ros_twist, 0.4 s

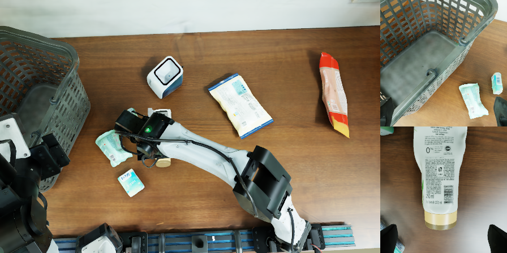R 263 102 107, 19 1 -98, 5 -100 0, 79. L 199 339 375, 73 29 -62, 37 -93 0, 89. Camera 15 30 919, 36 -2 -93, -5 -100 0

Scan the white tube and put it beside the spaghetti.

right_twist: {linear: {x: 0.009, y: 0.000, z: -0.033}, angular: {x: 0.00, y: -0.01, z: 0.00}}
right_gripper: {position: 0.078}
left_twist: {linear: {x: 0.000, y: 0.000, z: 0.000}, angular: {x: 0.00, y: 0.00, z: 0.00}}
left_gripper: {position: 0.090}
